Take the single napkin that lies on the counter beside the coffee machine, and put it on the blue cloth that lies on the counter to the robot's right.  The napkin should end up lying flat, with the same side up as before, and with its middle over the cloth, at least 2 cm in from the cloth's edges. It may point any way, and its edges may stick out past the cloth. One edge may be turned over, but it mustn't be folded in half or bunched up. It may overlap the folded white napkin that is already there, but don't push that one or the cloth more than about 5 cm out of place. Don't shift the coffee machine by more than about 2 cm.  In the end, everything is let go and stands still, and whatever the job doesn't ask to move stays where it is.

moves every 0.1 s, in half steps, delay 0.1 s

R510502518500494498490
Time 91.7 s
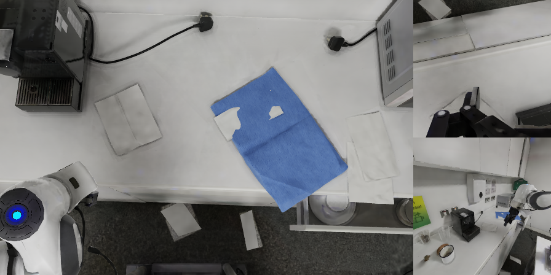C576 R416703265481596520403478514088e466617141

R522506538497490496490
R535512562496482493484
R546514584494478491491
R544514585494478491493
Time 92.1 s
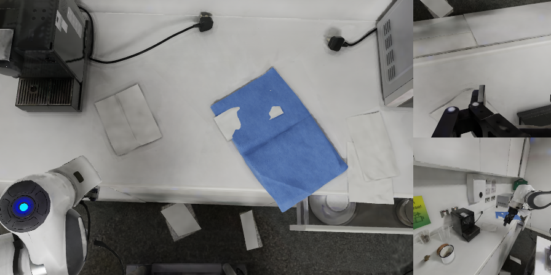C576 R419704268482597519403480510072e466616145

R543518589492476489490
R543520589492476489490
R543520591492476489492
R546522593492476489491
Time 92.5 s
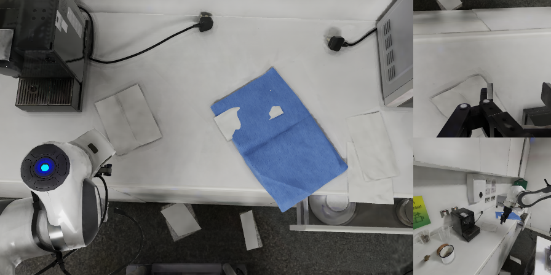C576 R425708280484598515401484501058e465615158

R548524594492476489491
R548526594492476489490
R548528594492474489490
R548528594494474489490
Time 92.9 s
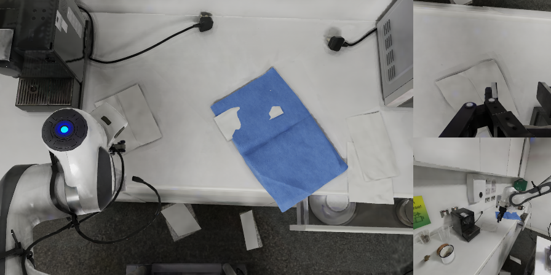C576 R432712292487599511401488491047e465616171

R548528594494476491494
R548530594492476491491
R548530594492476489491
R548530592492476489492
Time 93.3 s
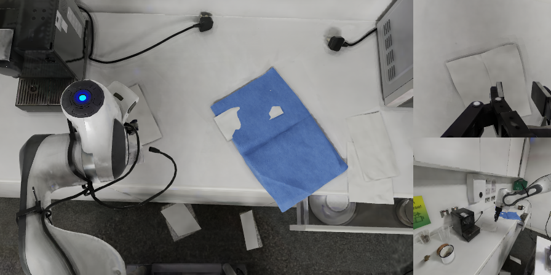C576 R439718303491599507402492481033e465620185

R535520570494482493500
R529518563494480493500
R528514556494480491500
R529510553494480491500
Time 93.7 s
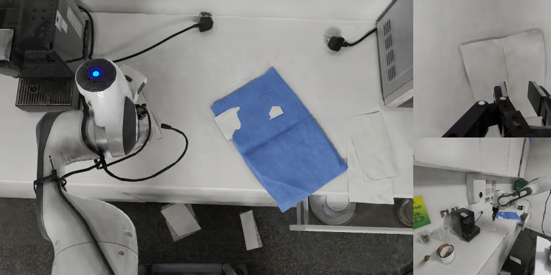C576 R444723313494600504404495473030e466624196

R526508548496482493500
R525506544496484493500
R524504536496486493500
R521502530497486495500
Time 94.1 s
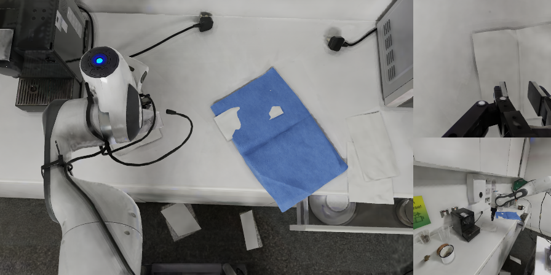C576 R447725318496600502406497466030e466628202

R518500529497488495500
R517500525497488495500
R519500525497488495500
R519500525497488495500
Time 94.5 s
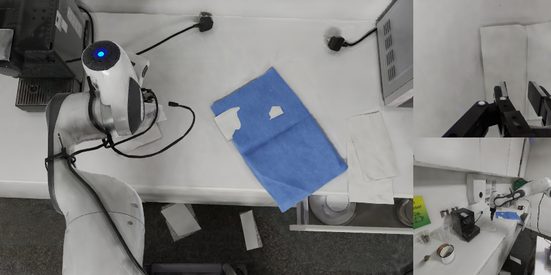C576 R448727321498600501408499462030e466630205

R516496519497490496500
R513494516497494496500
R511492512497494496500
R510492508
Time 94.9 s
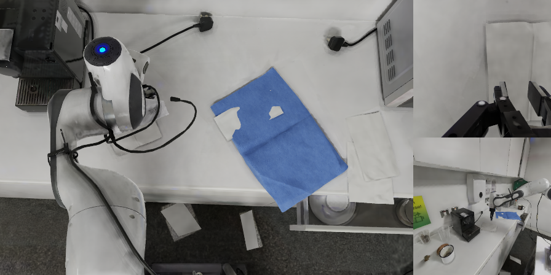C576 R449728323499600500409499459030e466632207

R510492508
R509492506
R507492507
R505496505
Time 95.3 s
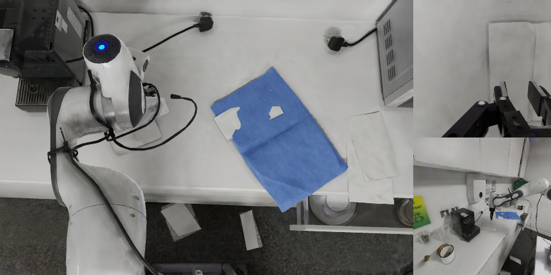C576 R449727323500600500409500458030e466632208

R503498504
hold
hold
hold
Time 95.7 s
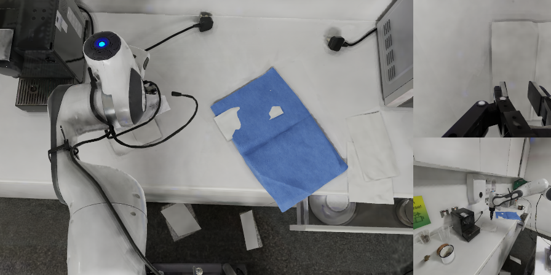C576 R450726324500600499410500457030e466633209

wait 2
R504516507
R508532519
R514558530
R517578541
R512566540
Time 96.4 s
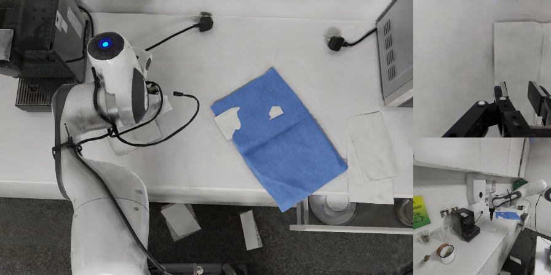C576 R451731325501600498410500457030e466635211

R508570537
R505570534
R501562526
R500558520
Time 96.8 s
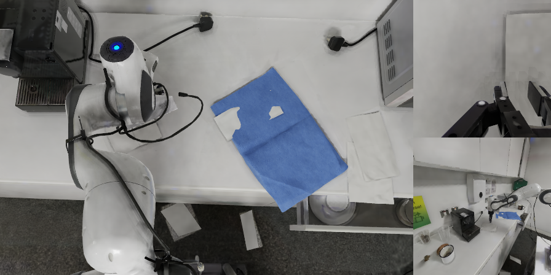C576 R453742328500600497410499457030e467640216

R501542516
R501532514506502501500
R500520512506502501500
R500512510506502501500
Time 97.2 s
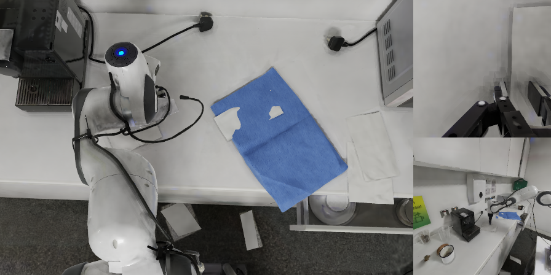C576 R453749329500600497410499457030e467643219

R500508508
R500506508
R500506508
R500508508
R499508506504500501470
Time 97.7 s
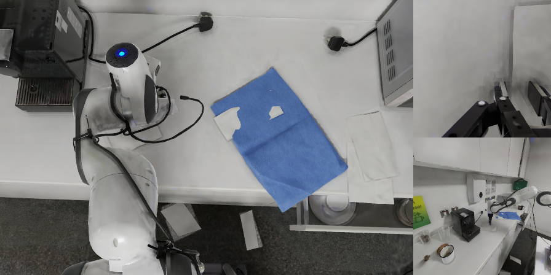C576 R453749330500600498410499457030e467643219

R499508504504500499470
R500506500502500500474
R499508496502500500485
R499506496500500500491
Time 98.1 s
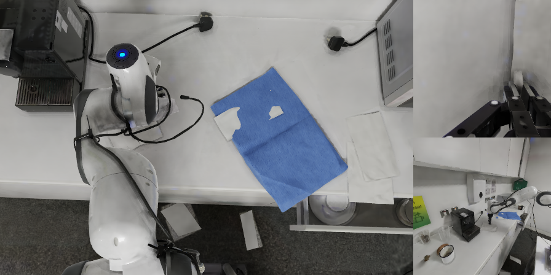C576 R453749331500600500410500457008e467643219

R499504496500500500491
R501494496500500500491
R501482496
R508462498
R513444501
R521426504
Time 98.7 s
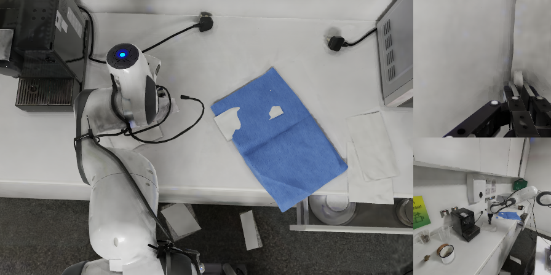C576 R454749332500600500410500457008e467643219

R526412507
R520428500
R511446496
R502468491
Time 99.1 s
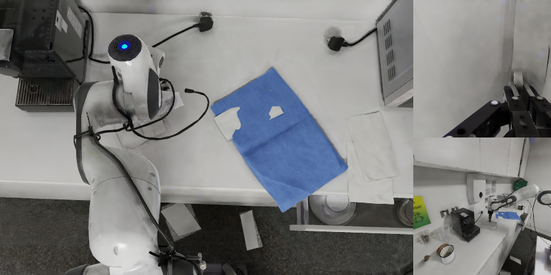C576 R457741334501600502409502458008e468641218

R498478488494500501491
R496480489494500501491
R496480489494500501491
R496480493
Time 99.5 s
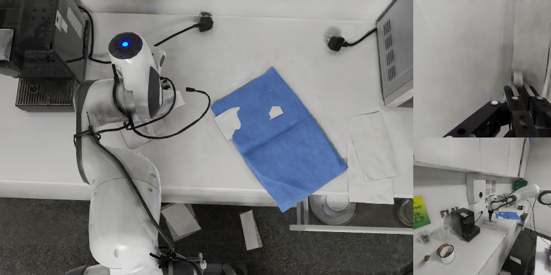C576 R458740333501600501409501458008e468641217

R495484495
R493490497
R493496497
R496502499
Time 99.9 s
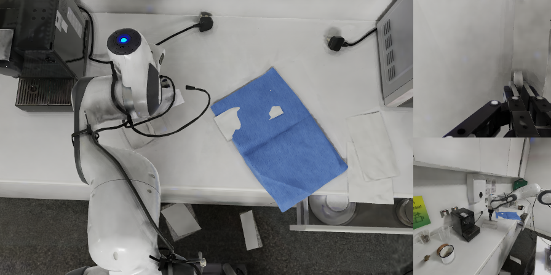C576 R458737333501600500409501458009e468640217

R496504499
R498504500
hold
hold
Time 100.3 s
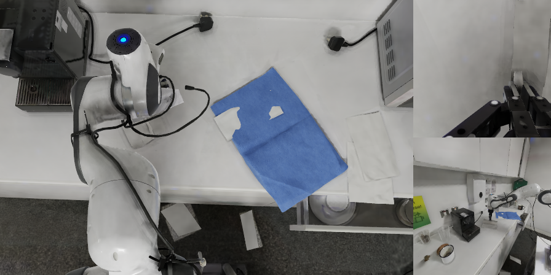C576 R457737333501600499409500458009e468640217

hold
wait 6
R516482497500504500491
R529462492500510500491
R552432483500520500491
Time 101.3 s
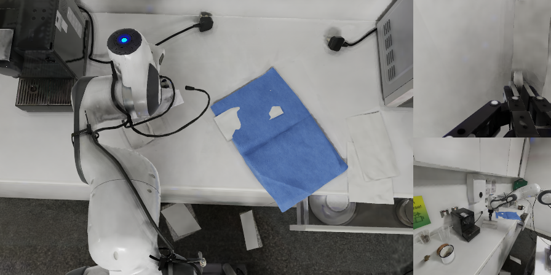C576 R458737333500600499409500459009e469640216

R570404473500526500491
R592392462500532500491
R607394455502536500491
R606416451500534498491
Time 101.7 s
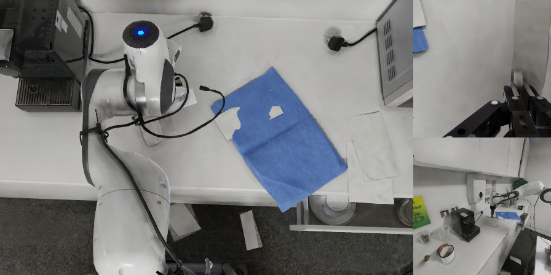C576 R469726331499600499406499467009e471636213

R598438449500532498491
R586454450500530498491
R555472460500522498491
R555478460498522498491
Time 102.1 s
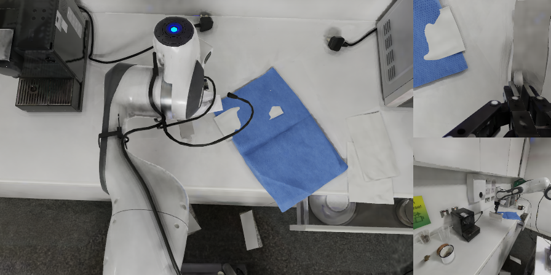C576 R484717326500600500402500479009e475632207

R563480458498524500491
R577478457500526500491
R562480463500522500491
R566484462500522498491
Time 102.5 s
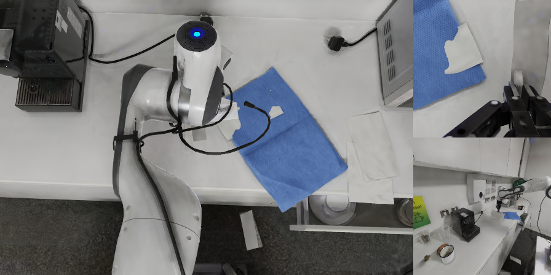C576 R495715322500600500401499487009e477630205

R565490460500522498491
R575494458500524498491
R560494463500522500491
R564498464500522500491
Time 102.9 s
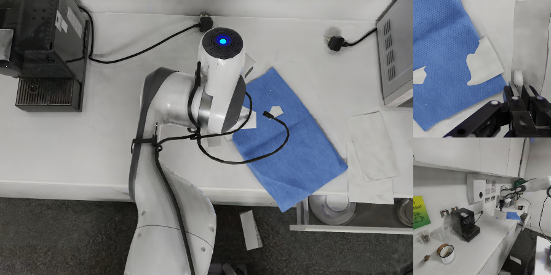C576 R506714318500600499400500495009e479629202

R566502466502524500491
R576504464502524498491
R561502471502522498491
R564506472504522497491
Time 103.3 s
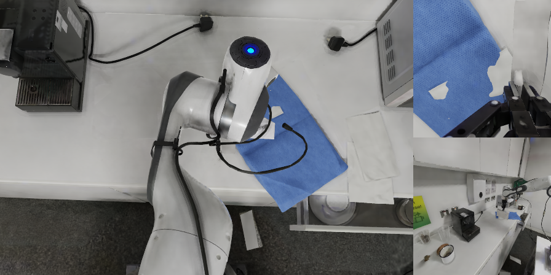C576 R517715313499600498400499503009e481628201

R566510474504524499491
R576516472504526497491
R561512477504522497491
R561522479505522497491
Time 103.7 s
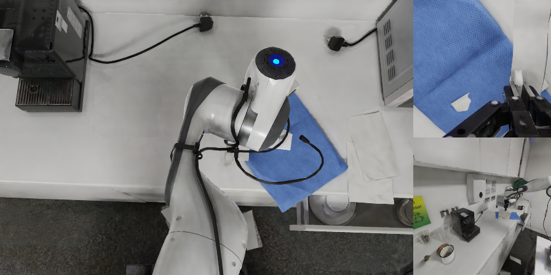C576 R527717308499600497401499511009e484628200

R560534483505522497491
R568546482504524497491
R554540487504522497491
R557546488504520497491
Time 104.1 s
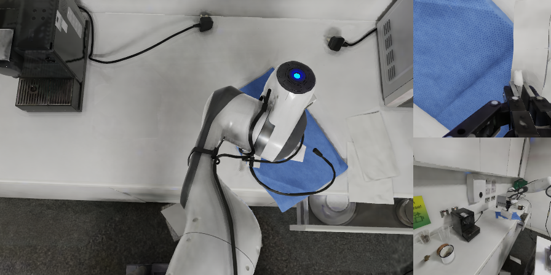C576 R537722304499600498402499519009e486629200

R559550490504520497491
R567554486504520497491
R555544491504518497491
R557546490504514497491
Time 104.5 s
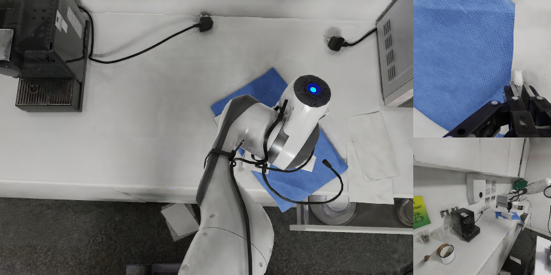C576 R545729301499600498403499526009e489630202

R559548490504512497491
R567554488504510497491
R555544491504508497491
R563544489
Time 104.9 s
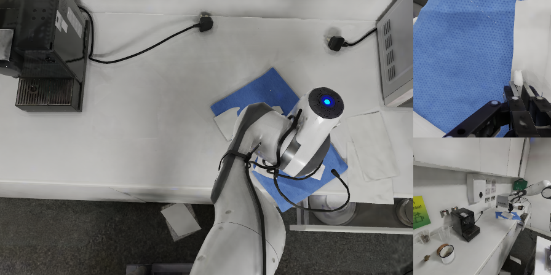C576 R553737298498600498405499531008e492633204

R567542488
R565536491
R568528492
R564520495
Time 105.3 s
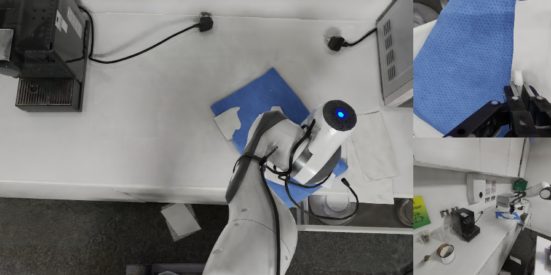C576 R562743294498600498406499533008e496635205

R561512500
R546506507
R540502508
R537502509
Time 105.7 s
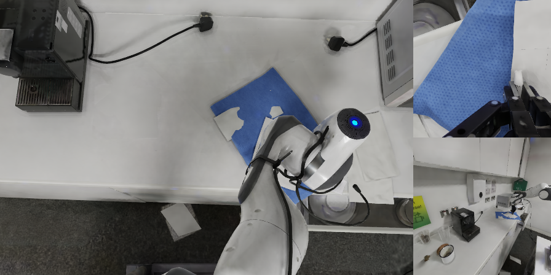C576 R569745292498600498406499533008e499637206

R535500509
R534500507
R532500508
R532500508
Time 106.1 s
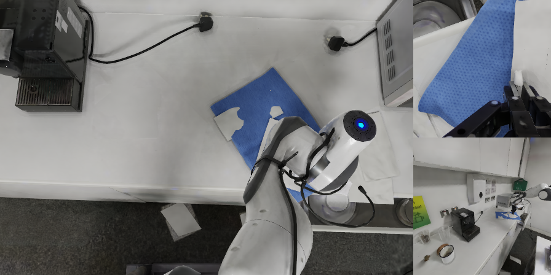C576 R572746291498600499406499533008e500638206

R526500509
R522500510
R520500508502498498522
R520498508502498498522
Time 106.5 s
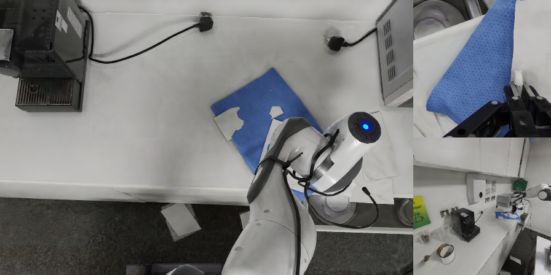C576 R574746291499600499405499533009e501638206

R518498509502500498520
R516498509502500498511
R514498509
R514498509
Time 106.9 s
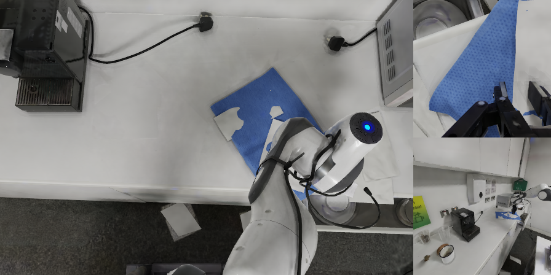C576 R575746290499600499405499532030e501639206

R512498510
R512498508
R507500507
R505500503
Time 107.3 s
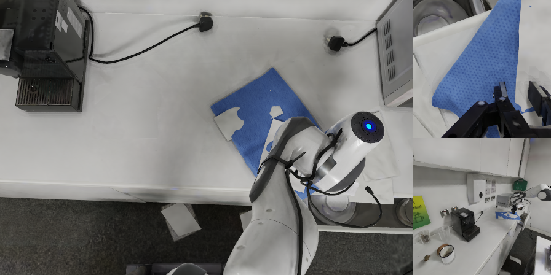C576 R576746291499600500405500532030e502639207

hold
hold
R498476500
R498454500
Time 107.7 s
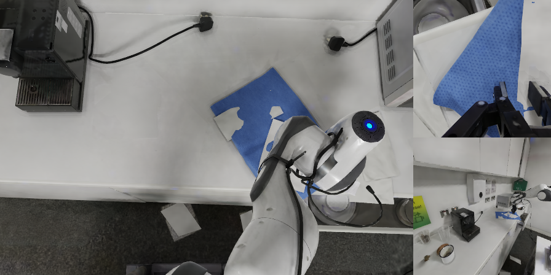C576 R577746292500600500405500532030e502640207

R490414500
R479378498
R467362497
R458358496
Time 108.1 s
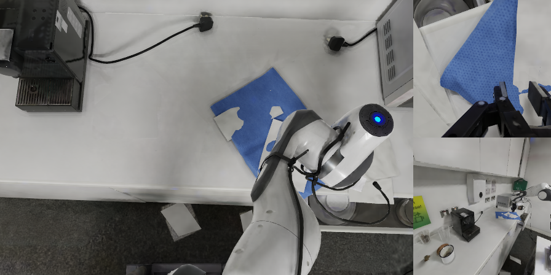C576 R577736294500600501405499532030e501638206

R465402491
R475446487494504499500
R486482482493506497500
R494500481491506498500
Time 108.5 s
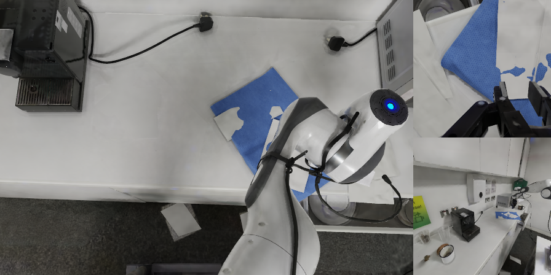C576 R573721295499600503404498530030e498634202

R494502483491506498500
R494502483493506497500
R497502486493506497500
R498500488495504497500
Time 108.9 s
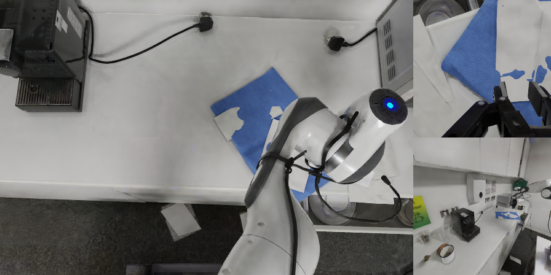C576 R573721294499600501405499531030e498634202

R496498491
R497498495
R497496495
R497496496
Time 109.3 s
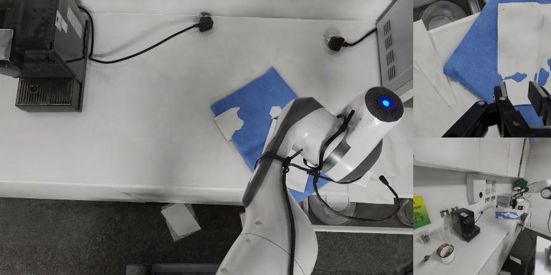C576 R573721294500600499405500533030e498634202

R497496496
R498496498
hold
hold
